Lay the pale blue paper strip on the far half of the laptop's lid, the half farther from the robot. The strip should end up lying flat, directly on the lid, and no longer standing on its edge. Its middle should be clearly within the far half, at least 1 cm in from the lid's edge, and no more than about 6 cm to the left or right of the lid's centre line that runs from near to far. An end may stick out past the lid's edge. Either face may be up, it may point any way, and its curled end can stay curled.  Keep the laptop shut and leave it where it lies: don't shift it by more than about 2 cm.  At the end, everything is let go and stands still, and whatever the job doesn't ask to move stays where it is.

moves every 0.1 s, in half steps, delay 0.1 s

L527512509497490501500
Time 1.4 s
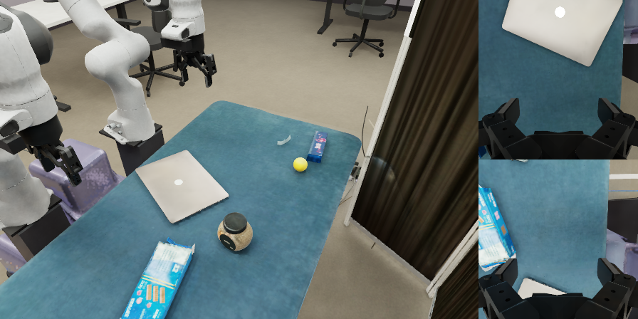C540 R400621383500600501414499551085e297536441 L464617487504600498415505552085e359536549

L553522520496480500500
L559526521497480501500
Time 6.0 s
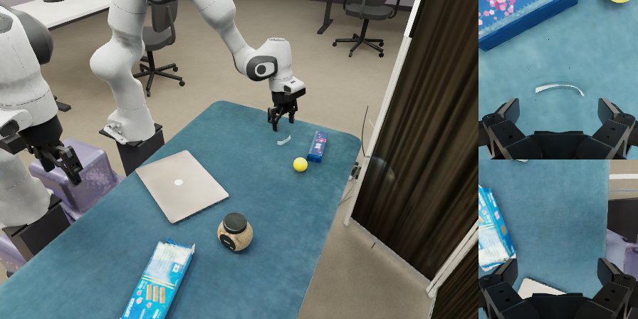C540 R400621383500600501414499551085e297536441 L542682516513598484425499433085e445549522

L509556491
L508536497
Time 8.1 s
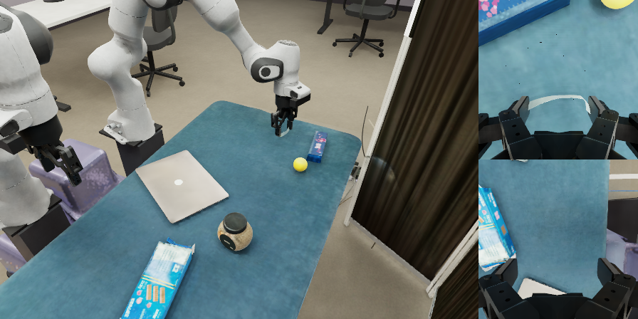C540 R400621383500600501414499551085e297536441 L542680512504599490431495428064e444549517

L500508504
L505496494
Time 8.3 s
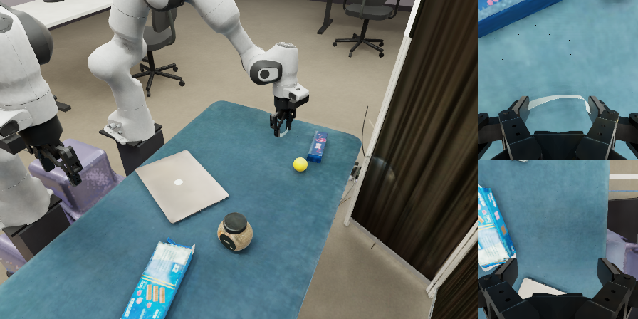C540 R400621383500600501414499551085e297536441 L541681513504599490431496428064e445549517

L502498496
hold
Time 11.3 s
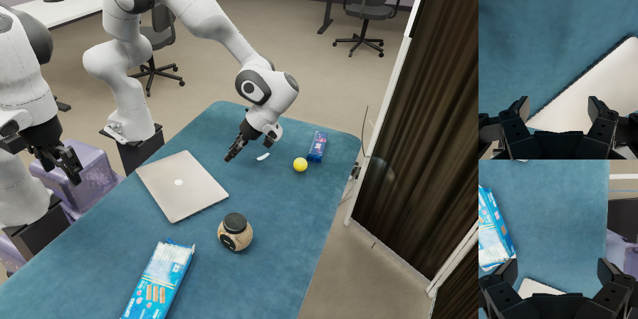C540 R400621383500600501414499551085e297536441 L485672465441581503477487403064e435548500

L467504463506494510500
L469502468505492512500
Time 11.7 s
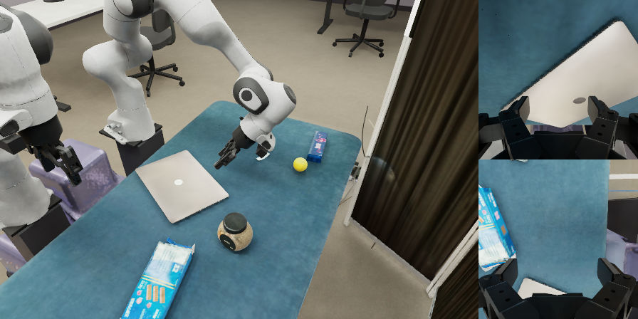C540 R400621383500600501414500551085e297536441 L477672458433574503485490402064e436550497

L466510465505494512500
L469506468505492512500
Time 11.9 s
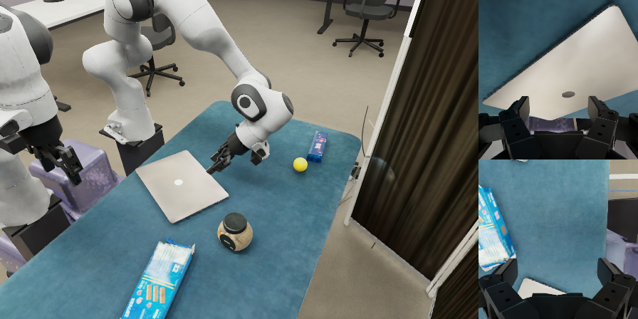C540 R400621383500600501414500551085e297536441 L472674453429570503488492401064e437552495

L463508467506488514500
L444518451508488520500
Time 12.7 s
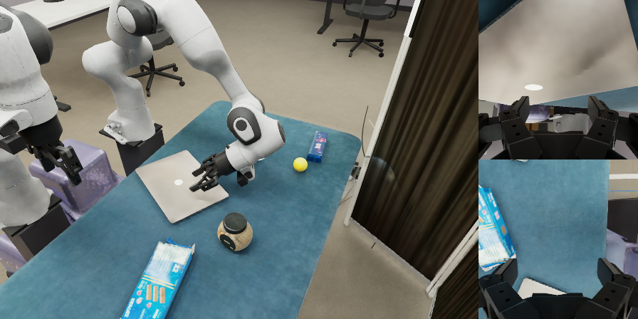C540 R400621383500600501414500551085e297536441 L458681441417556498502499400064e441560489

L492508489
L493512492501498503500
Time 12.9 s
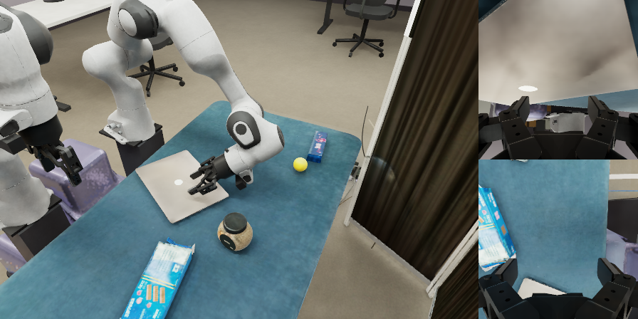C540 R400621383500600501414500551085e297536441 L457682440417555498502499400064e441561488

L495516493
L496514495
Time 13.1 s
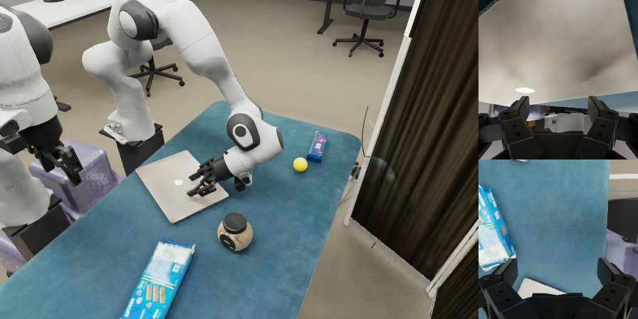C540 R400621383500600501414500551085e297536441 L457684440416555497503500400064e442562488

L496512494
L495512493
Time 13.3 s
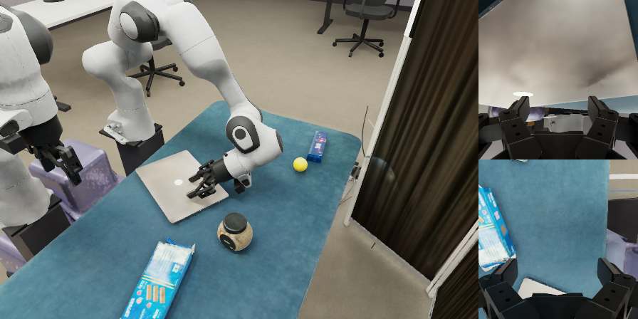C540 R400621383500600501414500551085e297536441 L456685439416555497503500400064e442563487

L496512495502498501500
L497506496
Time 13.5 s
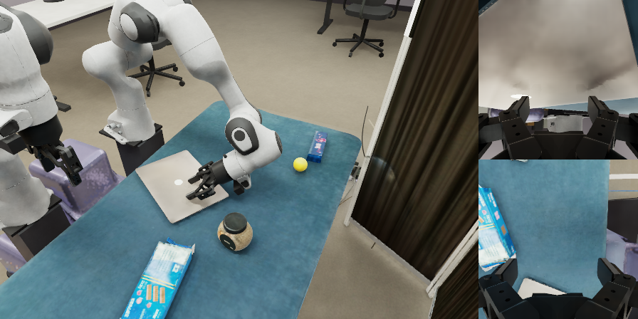C540 R400621383500600501414500551085e297536441 L455686439416554497503500400064e442563487

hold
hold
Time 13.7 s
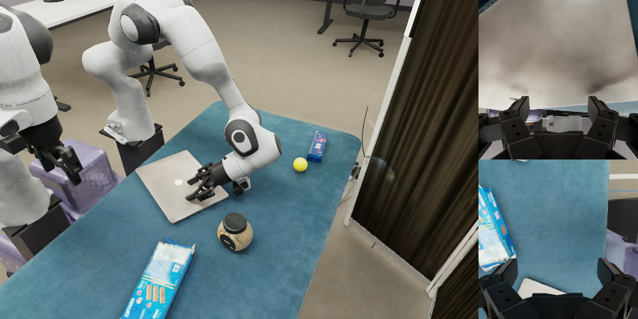C540 R400621383500600501414500551085e297536441 L456686438416554497504500400064e442564487

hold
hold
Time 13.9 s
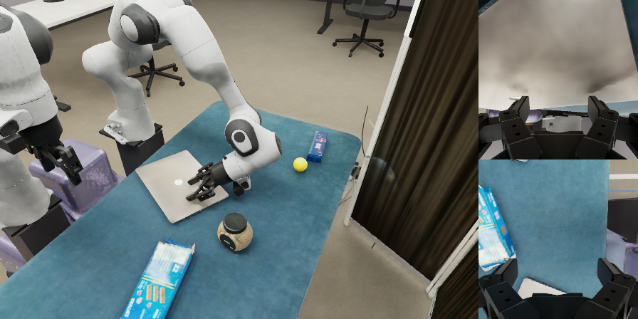C540 R400621383500600501414500551085e297536441 L456686438416554497504500400064e442563487

hold
L519476516505494491500
L540452532507486481500
L553446545508482475500
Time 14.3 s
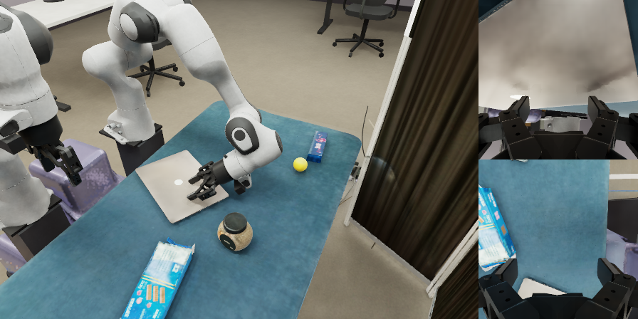C540 R400621383500600501414500551085e297536441 L460682441420559494509503400064e440559490

L549462545510482476500
L532492530509488482500
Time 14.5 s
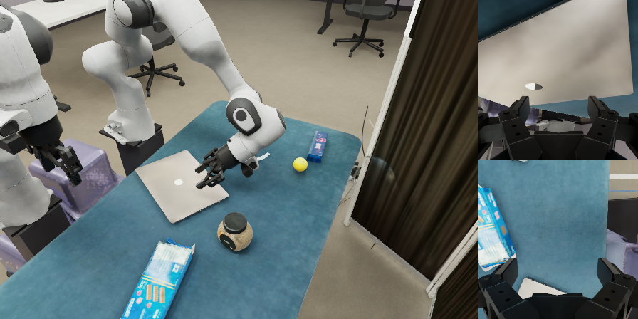C540 R400621383500600501414500551085e297536441 L466677446426566491517505402064e437553493

L535494529510488480478
L546486537512486477478
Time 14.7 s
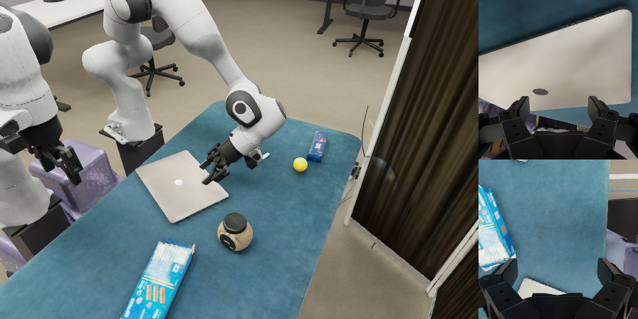C540 R400621383500600501414500551085e297536441 L469677448430571490521507403061e434550496

L542486537508488480481
L539490538509486482491
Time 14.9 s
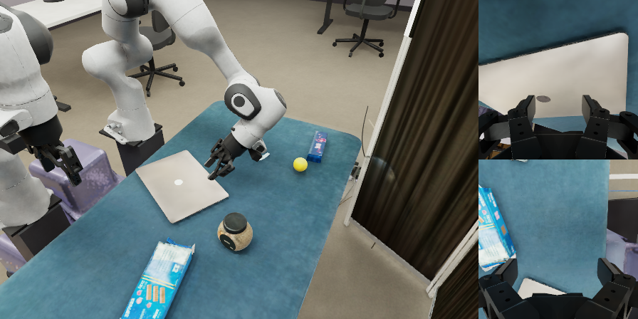C540 R400621383500600501414500551085e297536441 L474674452437577489527508404042e432548498

L546498537511484479500
L541494534509488482500
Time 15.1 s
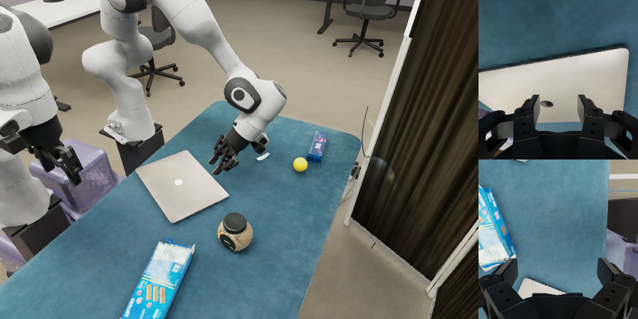C540 R400621383500600501414500551085e297536441 L479675455443582488533510406042e431545500

L537490537509488482500
L548498538511484479500
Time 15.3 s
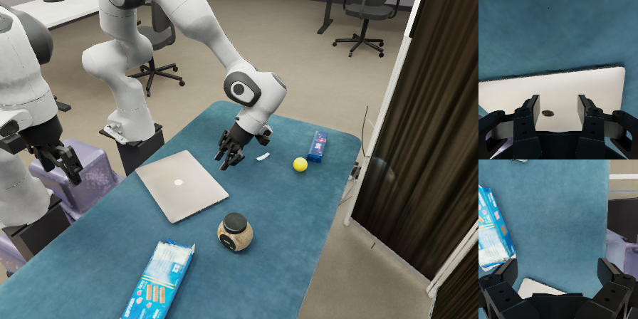C540 R400621383500600501414500551085e297536441 L483673459448585488538511408042e429544501

L543500534508488480500
L539498538507488481500
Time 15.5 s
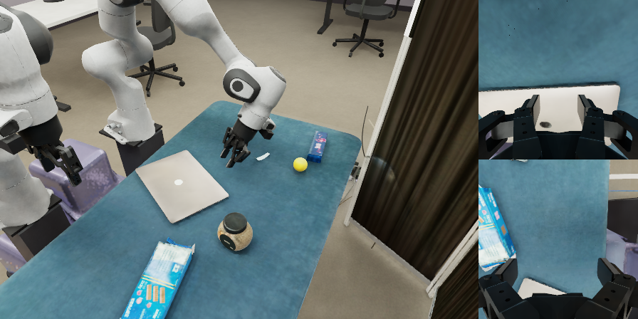C540 R400621383500600501414500551085e297536441 L488673463456589488544510411042e428542503

L548502538511484479500
L541502534510486480500
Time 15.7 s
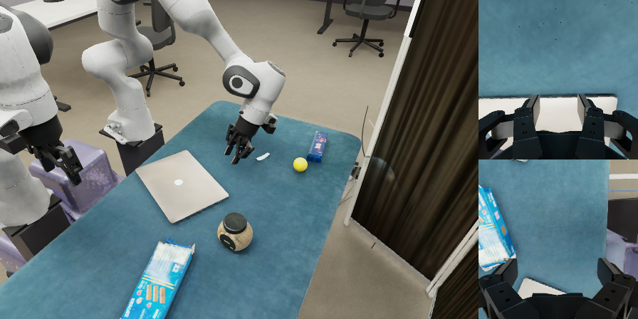C540 R400621383500600501414500551085e297536441 L494673467464592489550510414042e427541504

L538502535509488482500
L548504538512484477500
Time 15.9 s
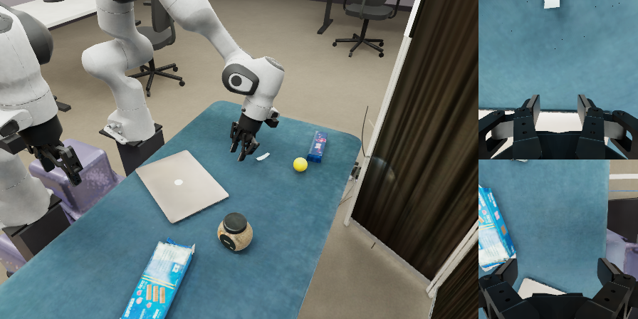C540 R400621383500600501414500551085e297536441 L497673470469595490555509417042e427541505

L543506535510488480500
L538508535509488482500
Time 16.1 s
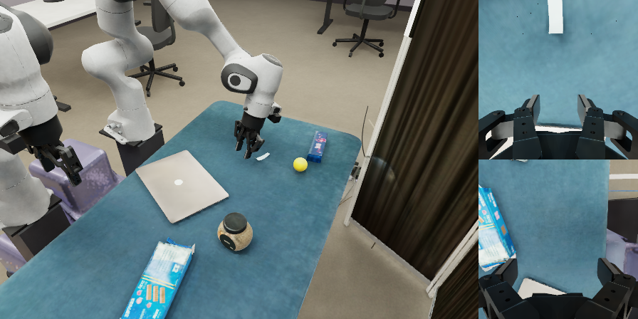C540 R400621383500600501414500551085e297536441 L503674474478597492560508420042e426540505

L541508530507486481500
L543510534508488480500
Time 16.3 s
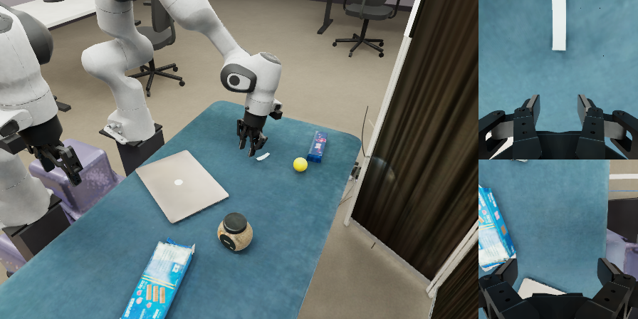C540 R400621383500600501414500551085e297536441 L507675477485599494565505424042e426540506

L520508522505494489500
L518508514506494492500
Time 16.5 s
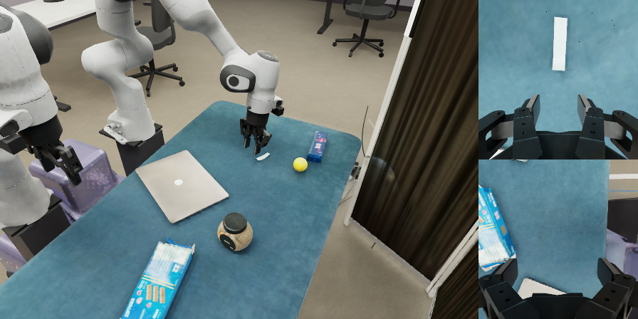C540 R400621383500600501414500551085e297536441 L510676480489599495567504426042e426540506

L520510513505494491500
L523512516505494491500
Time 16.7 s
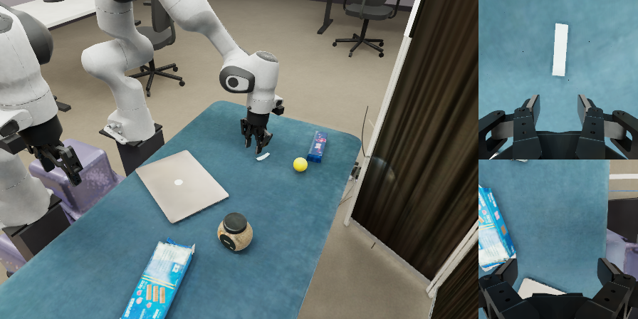C540 R400621383500600501414500551085e297536441 L512676481492600497569503428042e427541505

L515512514504496493500
L513508509504496493500
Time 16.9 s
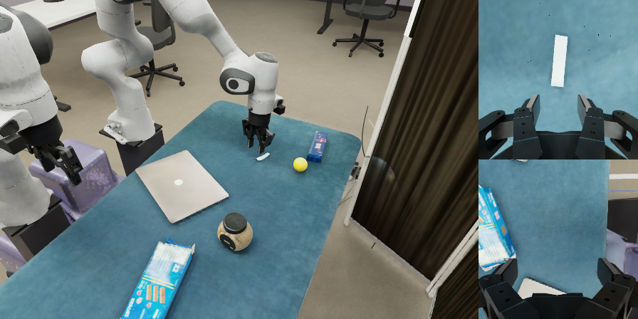C540 R400621383500600501414500551085e297536441 L513677483494600497570502429042e427541504

L512506508504496493500
L509506509505496496500
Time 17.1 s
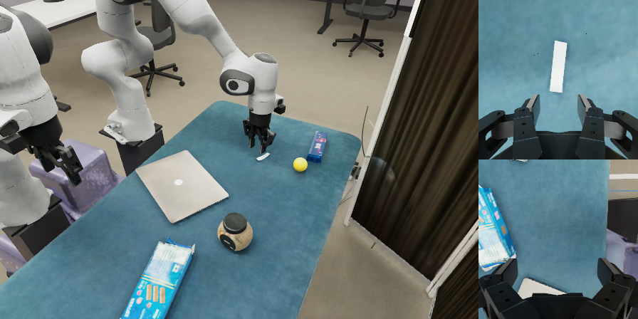C540 R400621383500600501414500551085e297536441 L514678483497600498572501430042e427541504

L511506510505496496500
L513506509503498495500
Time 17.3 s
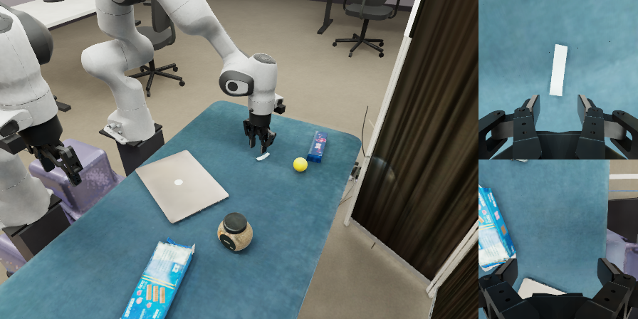C540 R400621383500600501414500551085e297536441 L515678484498600499573501431042e428542504

L509504505
hold
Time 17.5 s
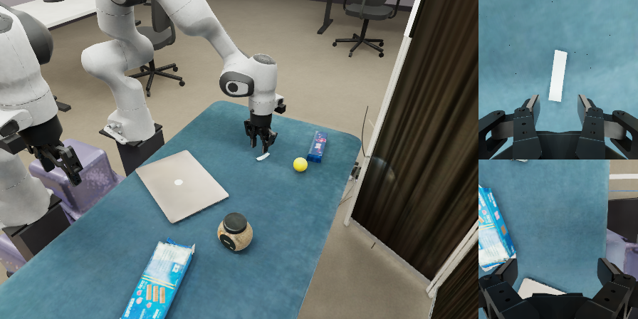C540 R400621383500600501414500551085e297536441 L516679485500600500573500432042e428542503

hold
hold
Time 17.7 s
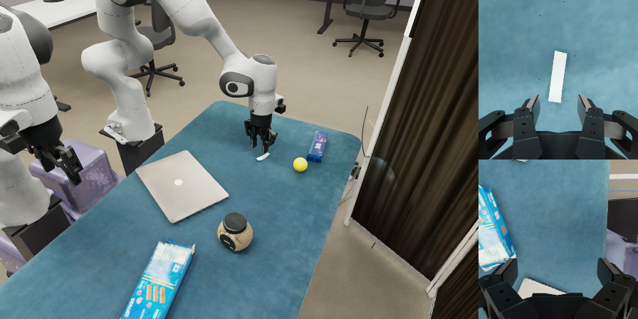C540 R400621383500600501414500551085e297536441 L516679485500600500573500431042e428542503

L501522503500510500500
L501544507500518500500
L501558507500514500500
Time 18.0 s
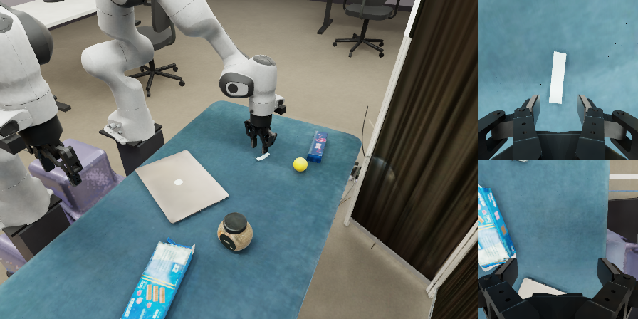C540 R400621383500600501414500551085e297536441 L516682486499600500568501427042e430544502

L503550504501510498500
L504532497
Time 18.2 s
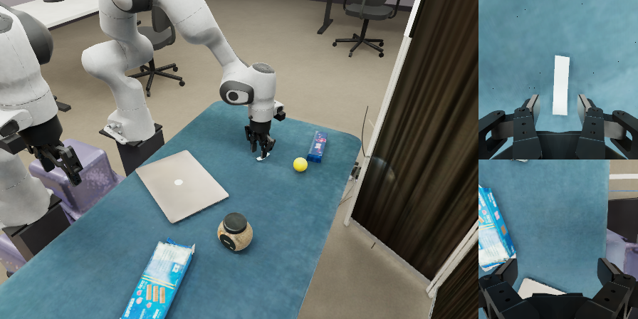C540 R400621383500600501414500551085e297536441 L516688487500600501565501424042e432546500

L504528497
L503518499499500502470
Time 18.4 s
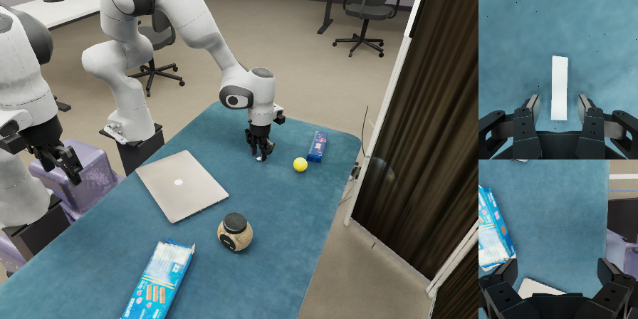C540 R400621383500600501414500551085e297536441 L516691487500600501565501424042e434548499

L504506497497500501470
L501498498498500499473
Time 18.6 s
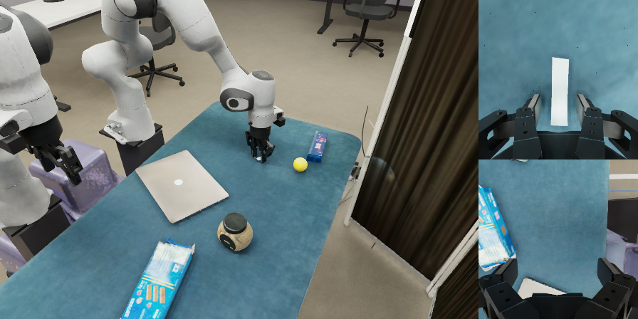C540 R400621383500600501414500551085e297536441 L516692486500600501565500424030e435548499

L499500502500500500482
L497502501500500500492
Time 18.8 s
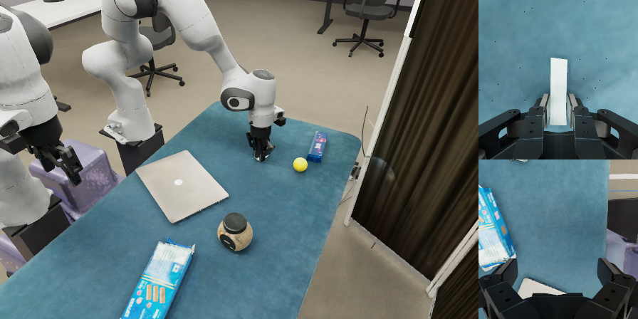C540 R400621383500600501414500551085e297536441 L517691486500600500565500424017e435548499

L498502499502500501495
hold
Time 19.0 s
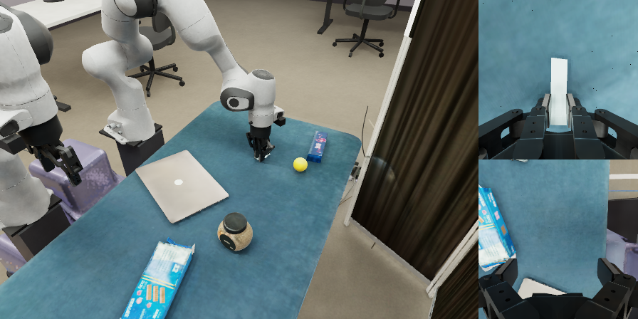C540 R400621383500600501414500551085e297536441 L517691486500600500565500424016e435548499

hold
hold
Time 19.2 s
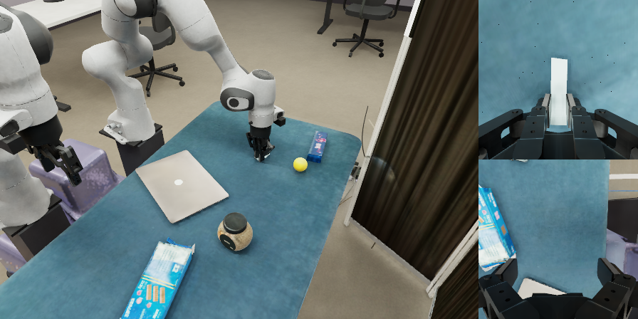C540 R400621383500600501414500551085e297536441 L517691486500600501565500424016e435548499

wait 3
L498488499
L498474499
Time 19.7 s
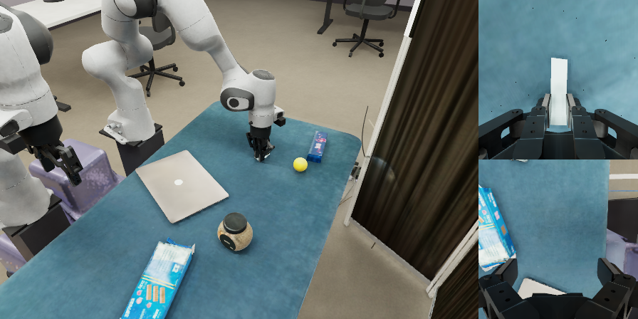C540 R400621383500600501414500551085e297536441 L516691486500600501565501424016e434548499

L500456500
L504446502
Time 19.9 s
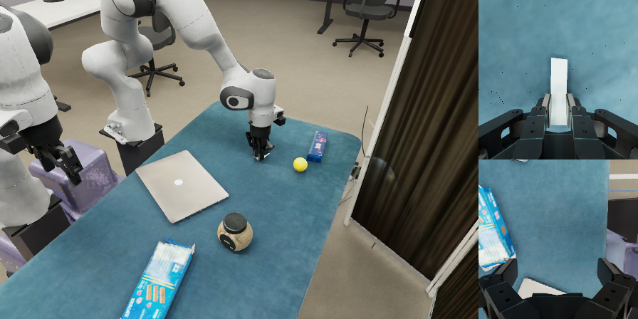C540 R400621383500600501414500551085e297536441 L516688486500600501565501424016e432546500

L500466504
L499488502
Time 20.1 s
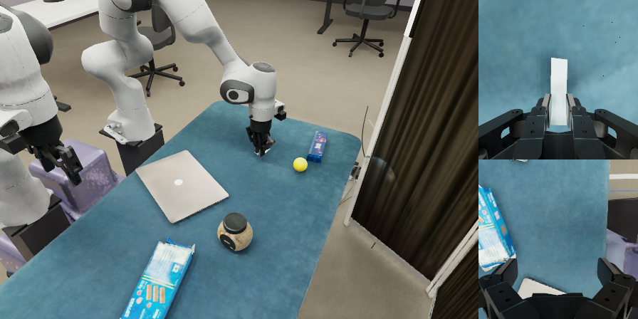C540 R400621383500600501414500551085e297536441 L516683486499600501565501424016e431544501

hold
L504498500
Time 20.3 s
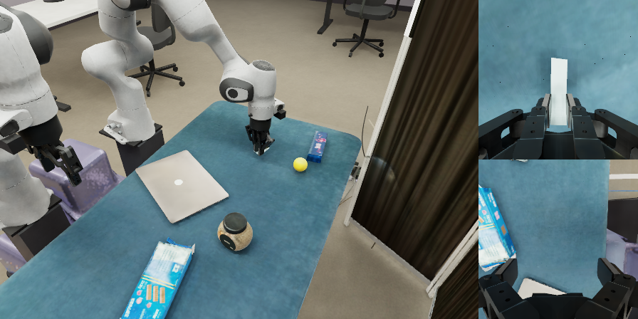C540 R400621383500600501414500551085e297536441 L516684486499600501565501424016e430544502

L505496498
L503496499
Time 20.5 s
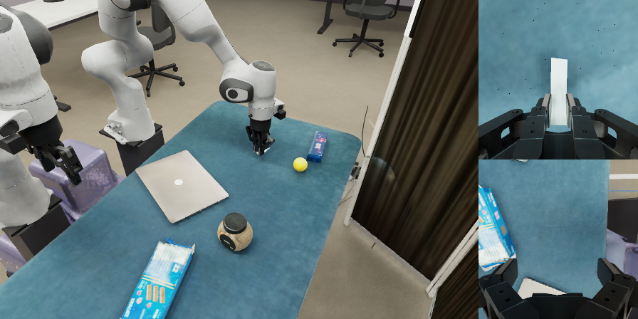C540 R400621383500600501414500551085e297536441 L516684486500600501565501424016e430544502

hold
hold
